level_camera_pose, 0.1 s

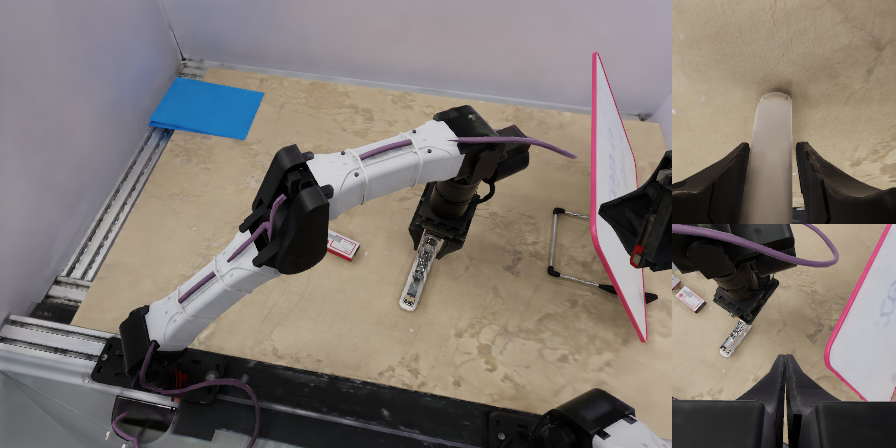R 280 352 250, -15 43 89, 99 0 17, 0. L 165 643 373, 2 99 12, 92 3 -40, 35. Camera 711, 0 84 54, 100 0 0
R570588313485543589599500517000 L541661343502599512592503460035

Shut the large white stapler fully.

R570588312485543589599500517000 L541659343504599513592501460034
